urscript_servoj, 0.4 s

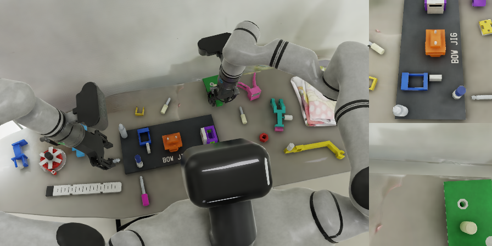R joints 71 88 -130 -65 -109 -81 225, 434 -127 41, 17 1 -98, 9 -100 0, 36. L joints -49 -37 136 103 59 63 -122, 279 213 133, 1 -34 -94, -100 -2 0, 48. Camera -61 85 870, 47 -9 -88, -20 -98 0
servoj([1.2454, 1.5392, -2.2665, -1.1316, -1.8948, -1.4127, 3.9277]) # right
rq_move(108) # right
servoj([-0.8623, -0.6426, 2.3807, 1.8014, 1.0253, 1.0984, -2.1306]) # left
rq_move(59) # left

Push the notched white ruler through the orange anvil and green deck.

servoj([1.2347, 1.5569, -2.2767, -1.1161, -1.9066, -1.3892, 3.9130]) # right
rq_move(107) # right
rq_move(56) # left
